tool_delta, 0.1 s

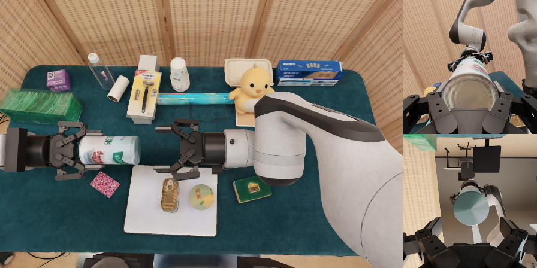R -96 543 180, -100 -1 -1, 1 1 -100, 85. L -234 551 178, 100 1 2, 2 28 -96, 63. Camera 856, 1 93 37, 100 -1 0

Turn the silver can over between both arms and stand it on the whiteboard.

R509498500501501501501 L497499500499501498460
